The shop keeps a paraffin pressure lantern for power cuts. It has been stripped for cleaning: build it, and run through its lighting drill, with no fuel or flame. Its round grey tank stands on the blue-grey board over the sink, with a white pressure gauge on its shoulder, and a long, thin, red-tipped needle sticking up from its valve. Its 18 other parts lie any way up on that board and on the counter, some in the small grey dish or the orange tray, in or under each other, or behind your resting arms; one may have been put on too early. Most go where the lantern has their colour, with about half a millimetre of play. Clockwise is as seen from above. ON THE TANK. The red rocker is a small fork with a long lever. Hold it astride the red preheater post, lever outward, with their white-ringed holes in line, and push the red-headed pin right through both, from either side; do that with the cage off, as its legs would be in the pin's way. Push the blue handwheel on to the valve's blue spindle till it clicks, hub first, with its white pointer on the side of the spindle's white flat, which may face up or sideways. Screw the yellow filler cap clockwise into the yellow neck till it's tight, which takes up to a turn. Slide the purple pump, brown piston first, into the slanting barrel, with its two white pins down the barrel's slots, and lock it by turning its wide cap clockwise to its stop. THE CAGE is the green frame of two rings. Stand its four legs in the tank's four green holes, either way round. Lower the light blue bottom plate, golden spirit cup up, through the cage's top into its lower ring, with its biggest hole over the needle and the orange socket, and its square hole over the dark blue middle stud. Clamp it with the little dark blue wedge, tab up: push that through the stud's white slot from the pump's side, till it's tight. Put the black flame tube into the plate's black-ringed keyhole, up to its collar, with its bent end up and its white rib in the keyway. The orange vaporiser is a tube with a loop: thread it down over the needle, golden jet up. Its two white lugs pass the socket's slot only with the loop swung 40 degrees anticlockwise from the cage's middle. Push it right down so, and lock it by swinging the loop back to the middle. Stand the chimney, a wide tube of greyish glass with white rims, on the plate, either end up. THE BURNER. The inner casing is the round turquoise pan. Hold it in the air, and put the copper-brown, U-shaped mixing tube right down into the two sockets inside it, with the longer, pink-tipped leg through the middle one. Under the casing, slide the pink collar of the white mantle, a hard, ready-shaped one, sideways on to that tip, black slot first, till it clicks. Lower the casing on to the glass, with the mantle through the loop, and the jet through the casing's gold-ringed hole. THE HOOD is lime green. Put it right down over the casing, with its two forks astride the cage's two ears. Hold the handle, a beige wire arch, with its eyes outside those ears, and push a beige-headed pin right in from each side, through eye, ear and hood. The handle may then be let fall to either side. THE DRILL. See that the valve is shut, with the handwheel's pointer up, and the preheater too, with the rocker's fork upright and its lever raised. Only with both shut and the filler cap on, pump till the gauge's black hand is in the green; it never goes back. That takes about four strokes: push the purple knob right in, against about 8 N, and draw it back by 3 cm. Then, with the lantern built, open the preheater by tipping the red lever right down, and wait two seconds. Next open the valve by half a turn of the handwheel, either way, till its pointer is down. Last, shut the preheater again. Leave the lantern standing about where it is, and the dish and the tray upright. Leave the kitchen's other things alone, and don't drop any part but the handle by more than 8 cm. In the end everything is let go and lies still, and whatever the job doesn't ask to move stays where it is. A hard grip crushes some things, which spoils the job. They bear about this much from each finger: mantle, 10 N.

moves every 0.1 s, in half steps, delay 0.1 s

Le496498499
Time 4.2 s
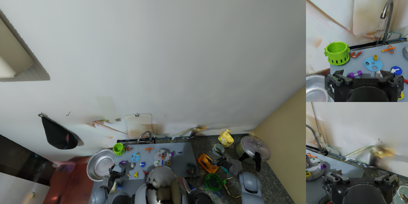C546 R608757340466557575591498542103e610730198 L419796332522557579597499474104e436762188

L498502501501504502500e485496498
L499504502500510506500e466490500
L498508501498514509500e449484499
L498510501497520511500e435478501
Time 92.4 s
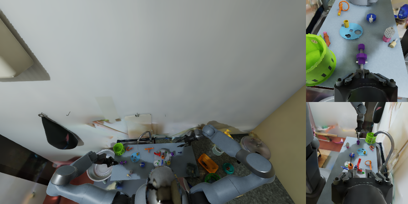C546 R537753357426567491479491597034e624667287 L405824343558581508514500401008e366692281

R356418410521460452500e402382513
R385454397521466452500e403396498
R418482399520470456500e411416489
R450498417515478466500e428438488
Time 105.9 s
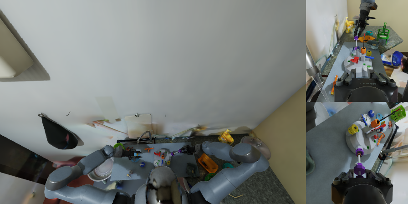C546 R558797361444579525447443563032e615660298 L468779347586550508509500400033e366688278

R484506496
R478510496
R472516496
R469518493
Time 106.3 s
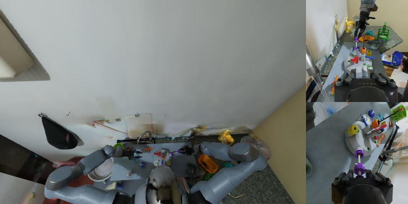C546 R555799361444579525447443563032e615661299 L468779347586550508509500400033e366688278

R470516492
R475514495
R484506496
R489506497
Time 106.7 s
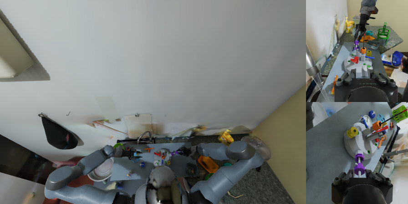C546 R550802360444579525447443563032e614663303 L468779347586550508509500400033e366688278

R487506498
R487506498
R489506497
R489506497
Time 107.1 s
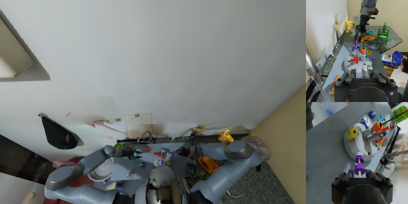C546 R548803360444579525447443563032e614664304 L468779347586550508509500400033e366688278

R489506497
R489506497
R493502498
R496500499
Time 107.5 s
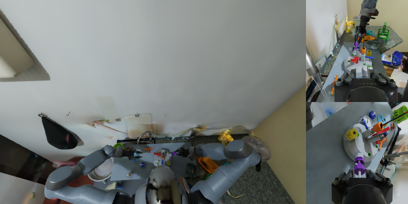C546 R547804359444579525447443563032e614665305 L468779347586550508509500400033e366688278

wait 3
R493502498
R489504499
R487506498
R487508498
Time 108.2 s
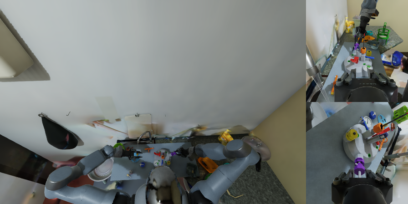C546 R545805359444579525447443563032e613665306 L468779347586550508509500400033e366688278

R489508497
R491508498
R493506498
R493506498
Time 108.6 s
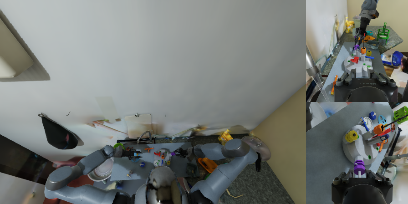C546 R543806358444579525447443562032e613667308 L468779347586550508509500400033e366688278

R491506498
R491506498
R496504499
hold
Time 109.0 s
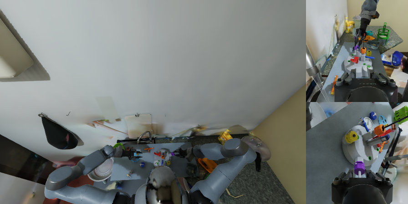C546 R542807358444579525447443562032e612667309 L468779347586550508509500400033e366688278

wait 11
R498502499488510495490
R498502499475518493490
R498502499470520492490
R498500501469520495490
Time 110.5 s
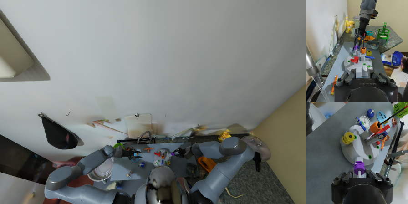C546 R542807358448583520452452574032e609665311 L468779347586550508509500400033e366688278

R498500501471518494490
R498500501471518494490
R498500501471520494490
R498500501471520494490
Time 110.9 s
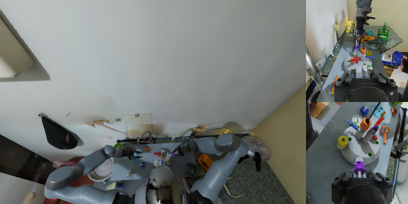C546 R542807358454589508463473589032e602662315 L468779347586550508509500400033e366688278

R500502500471520494490
R498500501471520494490
R498500501469520495490
R498500501469518495490
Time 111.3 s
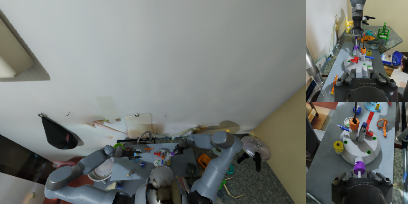C546 R542807358459591495478495597032e597662320 L468779347586550508509500400033e366688278

R499502502472518496490
R499502502472520496490
R499500502471520494490
R499500502471520494490
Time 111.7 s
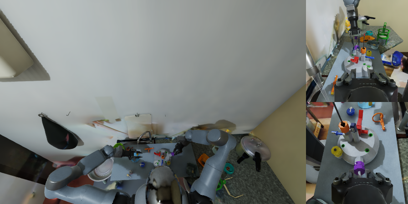C546 R542807358460590481493517598032e592665325 L468779347586550508509500400033e366688278

R499502502471520494490
R499502502469520495490
R499500502474516495490
R499502502480514498490
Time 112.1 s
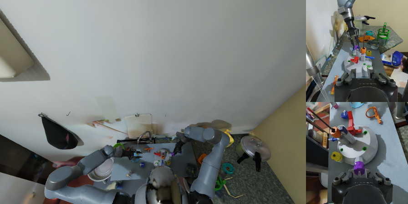C546 R542807358460586468509538592032e588670330 L468779347586550508509500400033e366688278

R499502502482514497490
R501502502482514495490
R501502502489508497490
hold
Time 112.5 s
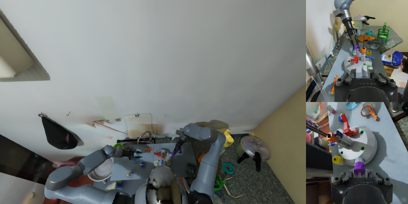C546 R541807358459582461518549585033e586674333 L468779347586550508509500400033e366688278

hold
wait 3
L499512496502506506500e503496511
L495544485504522522500e519480542
L488578472508544541500e542462585
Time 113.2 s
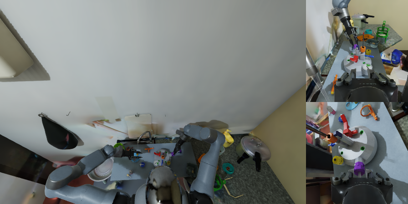C546 R541807358459582460518550585033e586674333 L467782346584554505505502400033e368686281

L481600470512562553500e564458616
L477606478515572556500e585466631
L482600489516574554500e598480631
L492584500515570543500e600494616
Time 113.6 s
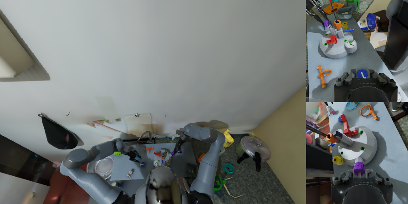C546 R541807358459582460518550585033e586674333 L462805340548585477451504413033e383679305

L502564508512558532500e586506591
L506540507508536519500e557508556
L505516503502514506500e523504522
L500506500
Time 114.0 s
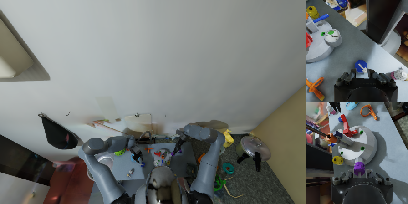C546 R541807358459582460518550585033e586674333 L463813341527592471428499430033e396679319

hold
hold
hold
L507516494502500501527
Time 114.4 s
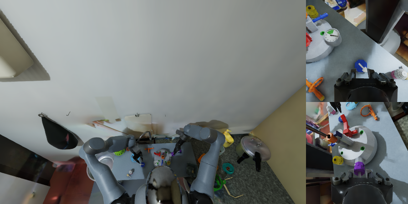C546 R541807358459582460518550585033e586674333 L462814342527592471428499430033e397679320

L512530490505500503527
L511530482503500503518
L508524485501500502505
L505520488
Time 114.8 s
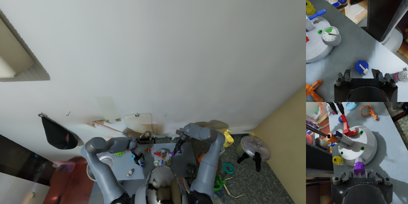C546 R541807358459582460518550585033e586674333 L464818341525593474429500430058e398681322

L503518491
L502512493
L503510495
L501510498
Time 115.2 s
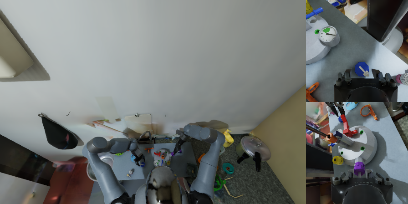C546 R541807358459582460518550585033e586674333 L465821339525593474429500430059e399683323

L501512496
L501512498
L501512498
L500508500502500499468
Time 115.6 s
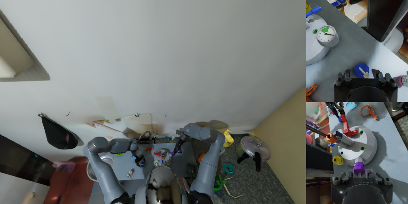C546 R541807358459582460518550585033e586674333 L466823338525593474429500430059e399684324

L498504501502500499468
L499502498500500500477
L499500496500500500486
L499500496500500500486
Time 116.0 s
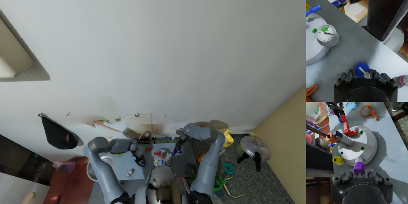C546 R541807358459582460518550585033e586674333 L466824339525593475429501430042e399684324

L499500498500500500486
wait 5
R500500500
R500500500500500500514
R500502500500500500508
R500500500500500500505
hold
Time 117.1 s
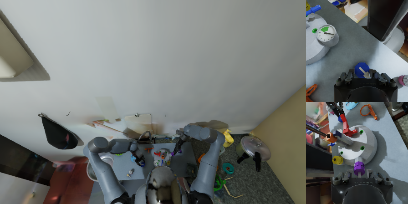C546 R542807358459582460519550584040e586674333 L466824339526593475429501430042e399684324

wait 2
R509480510
R518462518
R524448524
R523442520
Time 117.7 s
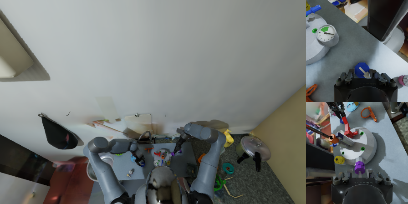C546 R543802360458582460518551584040e587672332 L466824339526593475429501430042e399684324

R515424514502500499519
R506412507502500499519
R501404502500500500514
R502404499
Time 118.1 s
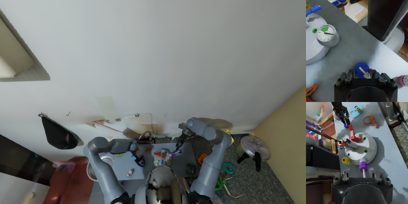C546 R545783362459582460518550584058e588663326 L466824339526593475429501430042e399684324

R504438501
R502474499
R503496495
R503498497
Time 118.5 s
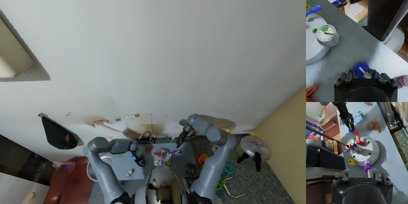C546 R545775362459582460518550585059e588658322 L466824339526593475429501430042e399684324

R503500497
hold
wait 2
R503504495501500504500e509502495
R505516482503500510500e529508487
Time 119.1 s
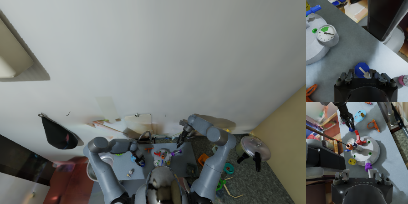C546 R546775362458582460518550585059e589658321 L466824339526593475429501430042e399684324

R507532460506502519500e555516475
R496540439507504529500e578524462
R478540419509506537500e595536448
R450528411512508547500e604546435
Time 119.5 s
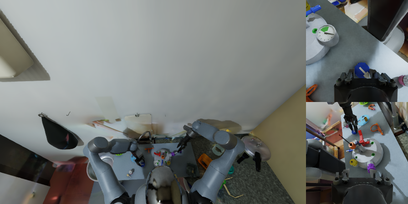C546 R546781354445576466512547587059e601662315 L466824339526593475429501430042e399684324

R422506407515512556500e605556425
R400480411518518561500e602566415
R384446420520522565500e593574407
R382410433518526568500e581578407
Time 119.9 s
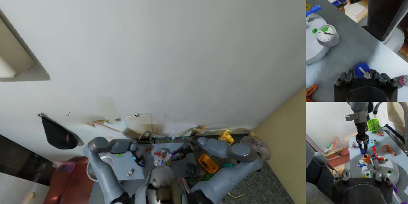C546 R530781338416551484505538592059e622674300 L466824339526593475429501430042e399684324

R393386449518528566500e565576410
R411374462516528560500e550572416
R434376476513524550500e535562429
R457398484508518539500e523548445
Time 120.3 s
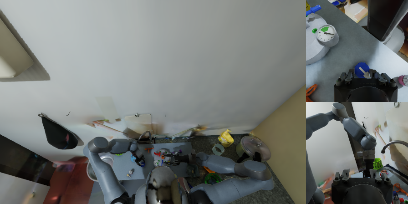C546 R510759330401511507510528595059e635689282 L466824339526593475429501430042e399684324

R478436490505512524500e511530467
R492474494503504510500e504512486
R498494499
hold
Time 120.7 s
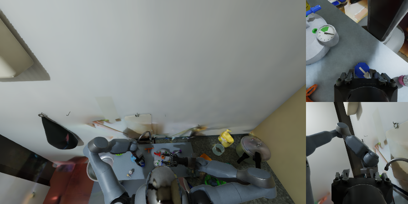C546 R506748328401496514513527596059e637694276 L466824339526593475429501430042e399684324

hold
hold
hold
L499472498
L499442498500504500490
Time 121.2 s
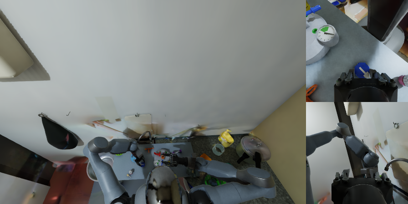C546 R506748329401496514512527596059e637694276 L466823338525593474428500430042e399683323

L506436507510518497490
L512450507515530495490
L515458500515534495490
L515460502517536495490
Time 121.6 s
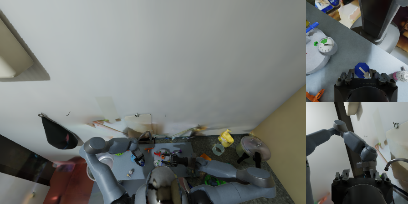C546 R506748329401496514512527596059e637694276 L466814337522594476419505442042e398677320

L518458503517536495490
L517458501515534495490
L516458504517536495490
L515460502517536495490
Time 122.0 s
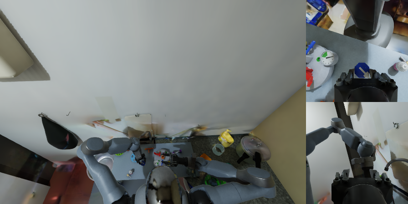C546 R506748329401496514512527596059e637694276 L468806337519596481407512466042e398671317

L515460502517534495490
L515458502517534495490
L515458502515536495490
L515458502515536495490
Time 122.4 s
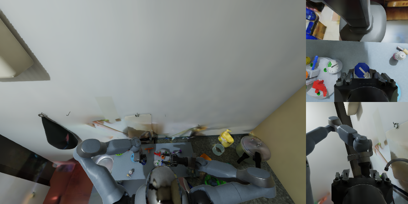C546 R506748329401496514512527596059e637694276 L470799336518598488402517493042e396667312

L515460502517534495490
L515460500517534495490
L515458500517536495490
L515458502517536495490
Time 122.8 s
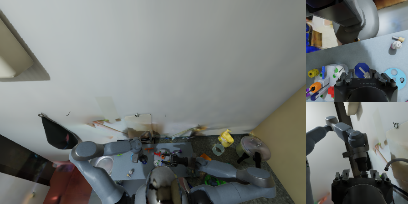C546 R506748329401496514512527596059e637694276 L472792336518598494404519521042e394664308

L515458500515534495490
L515460500515534495490e492482473
L515460502516536497490e494480475
L513464500516536497490
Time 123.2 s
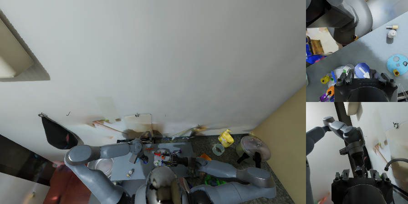C546 R506748329401496514512527596059e637694276 L475785335520598500414518547042e391662303

L515466502514536498490
L515470500512536498490e508476485
L517472501512536498490e517468488
L511478501511536503490
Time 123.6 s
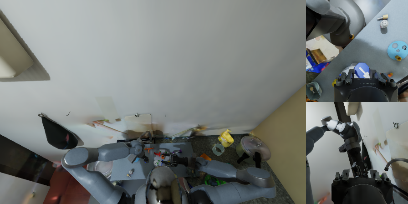C546 R506748329401496514512527596059e637694276 L478779335522597503430514570042e390660300

L513480500509538503490
L515478502509538503490e539452490
L512478505511536503490e532460488
L512476507511536503490
